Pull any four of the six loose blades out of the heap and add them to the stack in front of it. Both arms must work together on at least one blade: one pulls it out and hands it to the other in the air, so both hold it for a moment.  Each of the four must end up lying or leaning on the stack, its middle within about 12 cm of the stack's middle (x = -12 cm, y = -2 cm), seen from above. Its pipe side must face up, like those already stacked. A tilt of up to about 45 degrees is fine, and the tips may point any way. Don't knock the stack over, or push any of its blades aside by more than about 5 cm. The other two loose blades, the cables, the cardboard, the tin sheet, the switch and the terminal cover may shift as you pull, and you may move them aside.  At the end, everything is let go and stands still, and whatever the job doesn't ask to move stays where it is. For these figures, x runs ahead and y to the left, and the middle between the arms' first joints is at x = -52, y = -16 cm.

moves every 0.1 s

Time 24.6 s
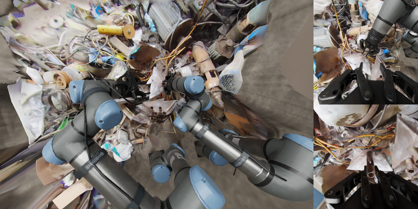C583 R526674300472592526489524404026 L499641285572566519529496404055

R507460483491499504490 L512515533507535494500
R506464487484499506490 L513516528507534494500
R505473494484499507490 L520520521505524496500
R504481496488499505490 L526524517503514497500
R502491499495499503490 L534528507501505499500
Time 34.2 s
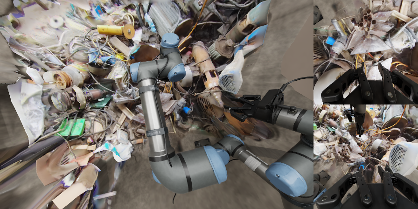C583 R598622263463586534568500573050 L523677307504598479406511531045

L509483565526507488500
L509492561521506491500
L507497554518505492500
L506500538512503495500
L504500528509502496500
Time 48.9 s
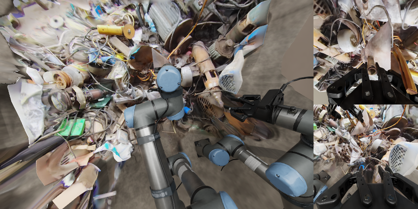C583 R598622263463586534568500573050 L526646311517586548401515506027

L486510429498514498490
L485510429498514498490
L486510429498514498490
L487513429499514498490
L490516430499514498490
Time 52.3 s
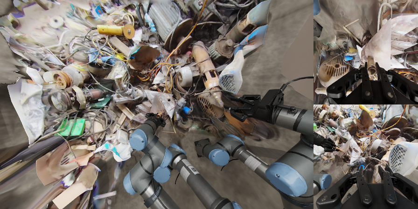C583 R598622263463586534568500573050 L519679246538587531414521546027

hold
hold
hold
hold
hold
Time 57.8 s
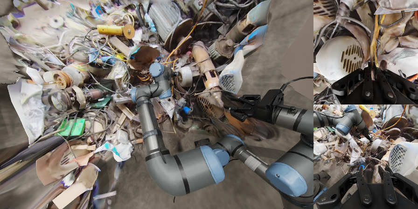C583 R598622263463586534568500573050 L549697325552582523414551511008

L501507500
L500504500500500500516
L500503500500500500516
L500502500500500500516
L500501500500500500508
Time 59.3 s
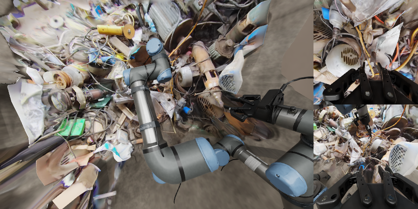C583 R598622263463586534568500573050 L537685330540592504418534546040

L494495510500515507500
L496496506500511505500
L498498502500505502500
hold
hold
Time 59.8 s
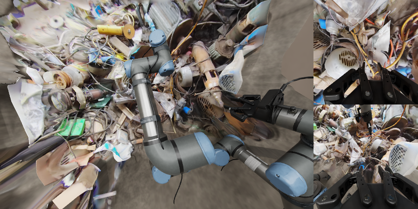C583 R598622263463586534568500573050 L535683332535594499423529556040

hold
hold
L502508500500499500494
L505515500500499500494
L508523499500499500494
L510525499
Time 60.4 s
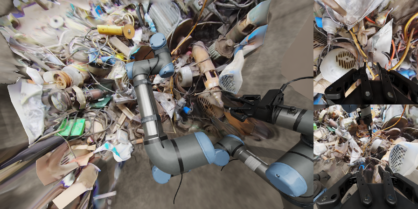C583 R598622263463586534568500573050 L537689331535594499422529556034

L510525499
L510523500
L508518500
L506514500
L504509500
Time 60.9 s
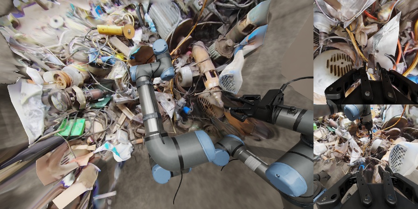C583 R598622263463586534568500573050 L540697331535594499422529555034

L503506500
L503504500500500500466
L502503499500500500466
L502502499500500500467
L502501499500500500474
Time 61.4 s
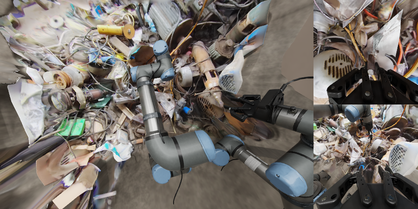C583 R598622263463586534568500573050 L540698332535594500422529555026

L502501499500500500474
L502501499500500500474
L495499502
L489498505
L482494507
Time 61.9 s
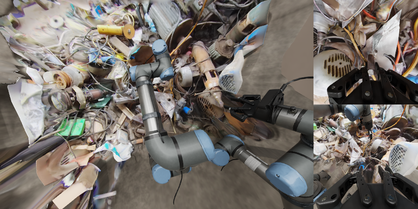C583 R598622263463586534568500573050 L538698332535594500422529556025

L480492507
L483484503497500502490
L487478500494500504490
L488475494493500505490
L489475491493500505490
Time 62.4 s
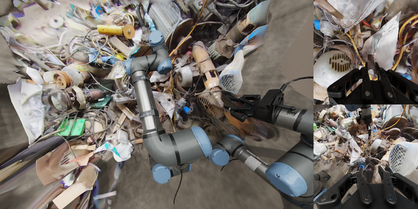C583 R598622263463586534568500573050 L531690332531595492421530553025

L487474482493500505490
L485470476493500505490
L483471469493500505490
L483468470493500505490
L485466471494500504490
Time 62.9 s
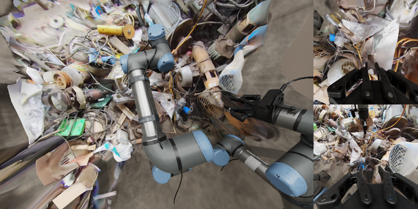C583 R598622263463586534568500573050 L525679320524595480419531550025

L486464473495500504490
L488455475499500501490
L490448477503500499490
L491445473506500497490
L490449468507501497490
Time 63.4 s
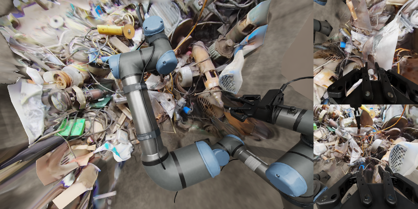C583 R598622263463586534568500573050 L521660309524595480419531550025

L485467452512506493490
L481482440518511490490
L480498430521513489490
L481503429521513489490
L491510436517511491490
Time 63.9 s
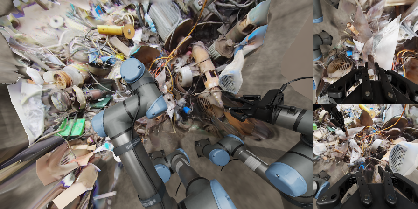C583 R598622263463586534568500573050 L513654278537593501433525570025

L500513443514509492490
L507511461510506495490
L505509471507504497490
L502502488504502499490
L501501495
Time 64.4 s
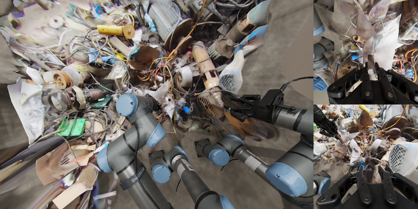C583 R598622263463586534568500573050 L515659263543590509441520578025

L500498501
hold
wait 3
L500507499501499501490
L500515498501498502490
L501526496501496503490
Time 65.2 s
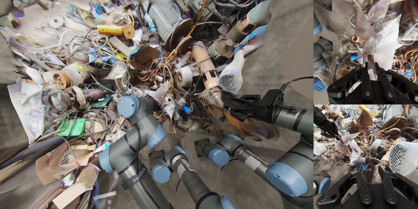C583 R598622263463586534568500573050 L515662263542590511439518577025

L501529495501496503490
L502527495500497502490
L501520496500498501490
L501516497
L501515496
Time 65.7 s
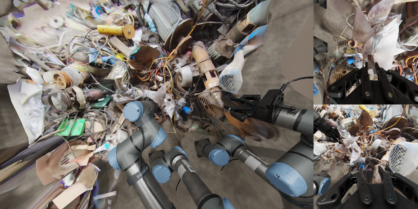C583 R598622263463586534568500573050 L516672261539591513436516575025

L501514497
L500513497
L500509498
L500505499
hold
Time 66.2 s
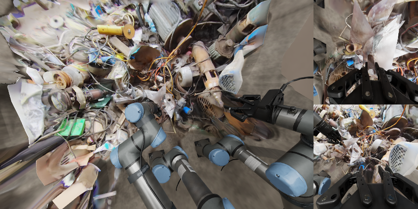C583 R598622263463586534568500573050 L516676261539591514436516575025

hold
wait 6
L500499500500500500520
L499498499500500500520
L499498499500500500520
L499498500500500501513
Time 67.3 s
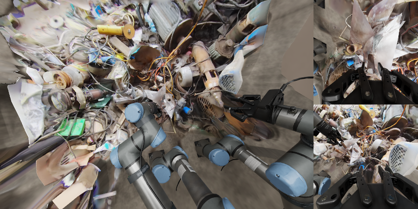C583 R598622263463586534568500573050 L516676260539591513436517575044

hold
hold
L497493499
L494486498
L489474496
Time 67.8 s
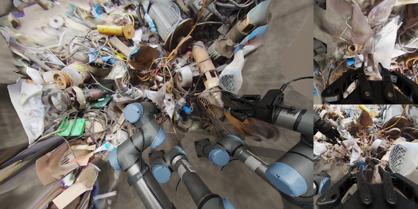C583 R598622263463586534568500573050 L514672260538591513436516575045

L485466495
L483462495
L483463495
L488472496
L491479497
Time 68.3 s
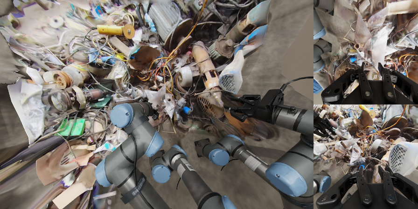C583 R598622263463586534568500573050 L508657258538591514436516575045

L496491498
L497496499
hold
hold
hold
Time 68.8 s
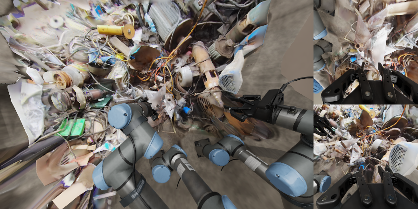C583 R598622263463586534568500573050 L507655257538591514436516575045

hold
hold
hold
hold
hold
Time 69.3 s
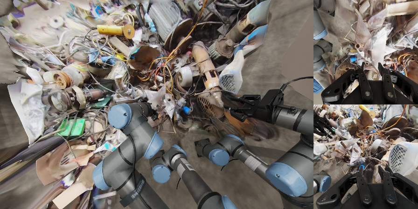C583 R598622263463586534568500573050 L507655257538591513436516575045

hold
hold
hold
hold
hold
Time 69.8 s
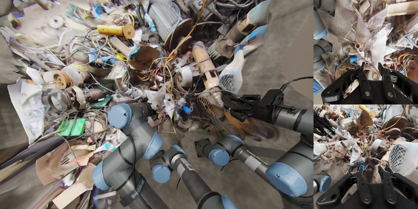C583 R598622263463586534568500573050 L507655257538591513435516575045

done
